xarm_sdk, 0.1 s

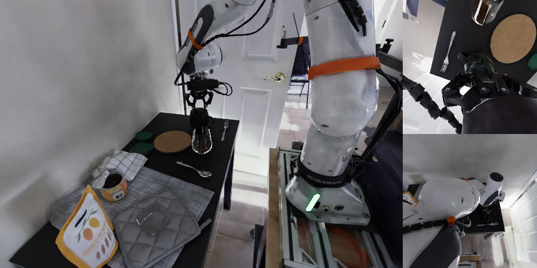R 473 -343 114, 0 0 -100, 91 41 0, 41. Camera 182 498 547, 27 -80 -54, -95 -30 -3
arm.set_servo_cartesian([473.1, -343.2, 114.0, -179.9, 0.1, 114.2])
arm.set_gripper_position(411)

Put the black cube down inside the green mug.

arm.set_servo_cartesian([477.9, -346.8, 95.8, -180.0, 0.2, 114.3])
arm.set_gripper_position(10)
